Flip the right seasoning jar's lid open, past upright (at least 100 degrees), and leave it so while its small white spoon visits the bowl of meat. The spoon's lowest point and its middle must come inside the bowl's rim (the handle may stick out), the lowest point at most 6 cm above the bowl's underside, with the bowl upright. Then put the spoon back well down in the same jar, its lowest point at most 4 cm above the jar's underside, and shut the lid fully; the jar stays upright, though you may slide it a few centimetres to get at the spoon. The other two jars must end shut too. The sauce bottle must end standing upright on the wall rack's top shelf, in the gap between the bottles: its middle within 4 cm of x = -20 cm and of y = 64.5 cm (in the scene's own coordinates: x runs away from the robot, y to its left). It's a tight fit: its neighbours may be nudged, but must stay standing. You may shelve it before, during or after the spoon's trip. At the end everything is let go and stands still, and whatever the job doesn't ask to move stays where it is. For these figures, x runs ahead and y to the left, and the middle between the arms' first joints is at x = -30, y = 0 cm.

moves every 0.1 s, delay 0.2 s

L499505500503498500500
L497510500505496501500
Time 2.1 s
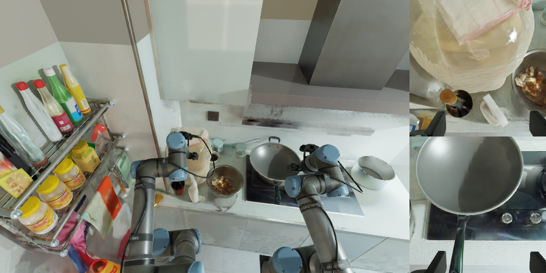C542 R620716416508590544599498485088 L471712438506587548599502485087

L493523499512492502500
L491531499516489503500
L489541498521485503500
L488544498523484504500
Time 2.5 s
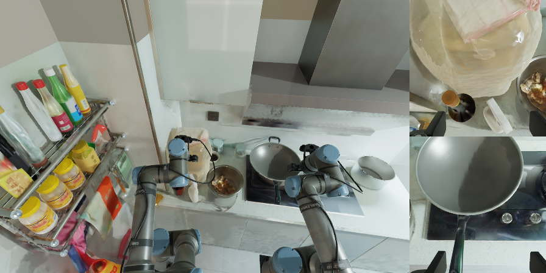C542 R620716416508590544599498485088 L469719438500581559600505493087

L487547497524483504500
L486547497525483504500
L489539497520486503500
L491532498515489502500
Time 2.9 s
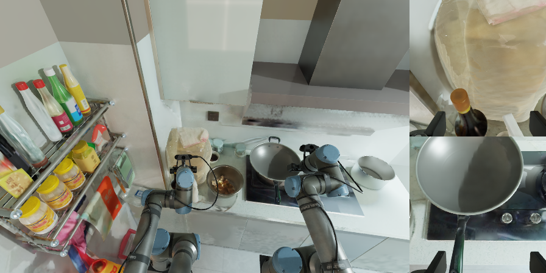C542 R620716416508590544599498485088 L464735438483559579598507516087

L494524499512491502500
L493524499512491502500
L494523498511492502500
L494521499510493502500
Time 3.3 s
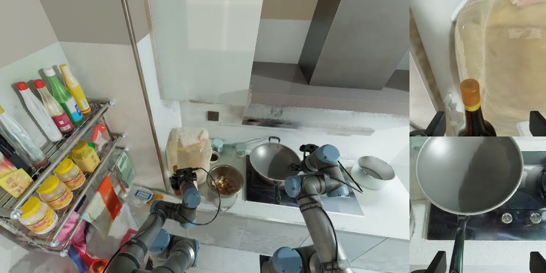C542 R620716416508590544599498485088 L461746437471543585595505530087

L495520499509494501500
L495520499509493502500
L495518498508494501500
L496517499508494502500
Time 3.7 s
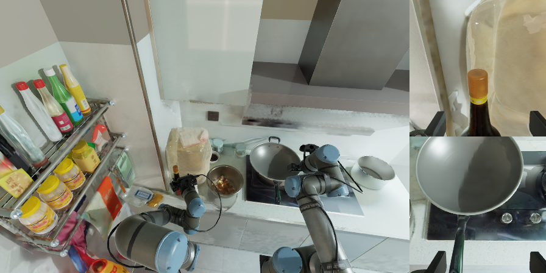C542 R620716416508590544599498485088 L459752437464533587593502537087

L497510499505497501500
L499505500
hold
hold
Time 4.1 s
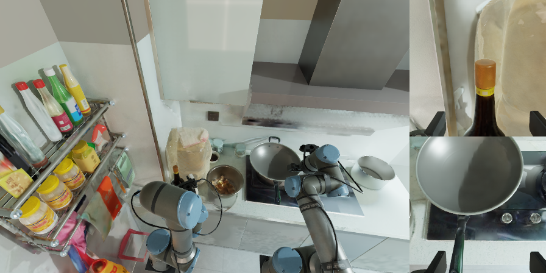C542 R620716416508590544599498485088 L458757436458525587590500543087

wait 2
L496503507499500500494
L493506514500500500494
L486512527500500500481
L483515535500500500486
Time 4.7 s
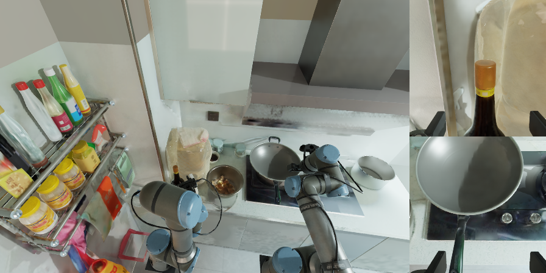C542 R620716416508590544599498485088 L457757438458526587590500543085

L481514535499500500478
L484511530500500500490
L488508523500500500485
L490507521500500500493
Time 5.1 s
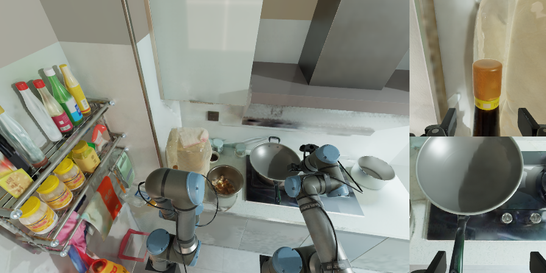C542 R620716416508590544599498485088 L452762449458526587590500543064

L495504512500500500460
L497502505500500500460
L500500500500500500460
L500500500500500500465
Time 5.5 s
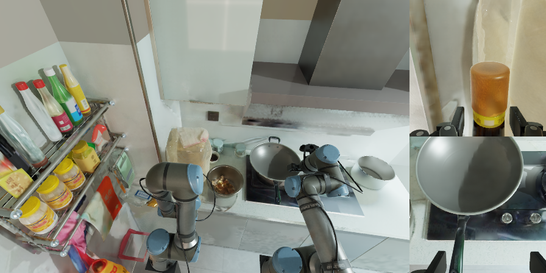C542 R620716416508590544599498485088 L449764455459526587590500543035

L500500500500500500466
L500500500500500500466
L500500500500500500466
hold
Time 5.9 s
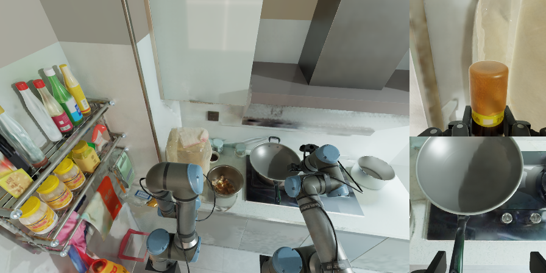C542 R620716416508590544599498485088 L449764455459526587590500543034

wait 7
L500491499
L500483498
L499466494
L499458491
L498446488
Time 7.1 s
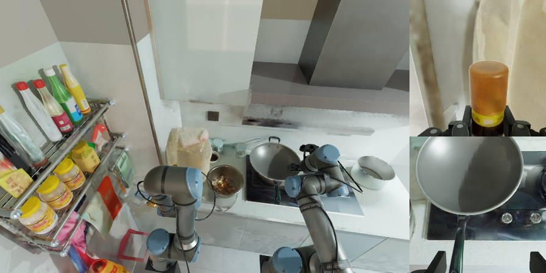C542 R620716416508590544599498485088 L449759454459527587590501543034

L498443487
L498451489
L499464492
L500484497
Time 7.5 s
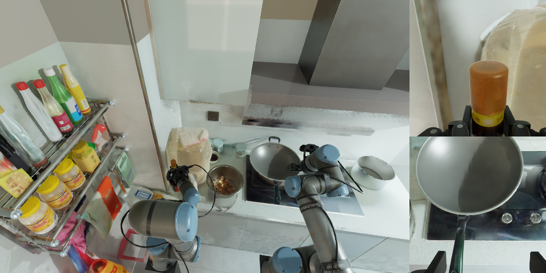C542 R620716416508590544599498485088 L448740450459526587590501543034

L500492499
hold
hold
hold
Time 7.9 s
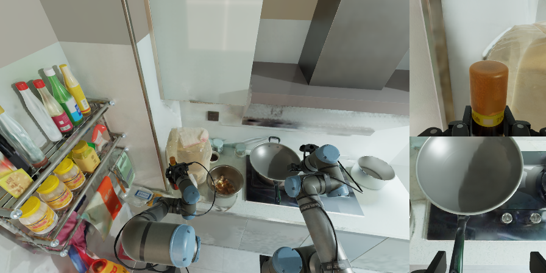C542 R620716416508590544599498485088 L448737449459526587590501543034

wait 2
L499491497
L498484495500499500490
L497466489501497500490
L497455485500496500490
L496439479501495500490
L495434478500495500490
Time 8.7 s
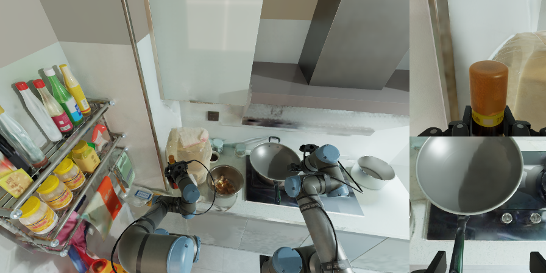C542 R620716416508590544599498485088 L447727446456526586589500545034

L492429478501495500490
L491429478500495500490
L487429480500494500490
L485429481500493499490
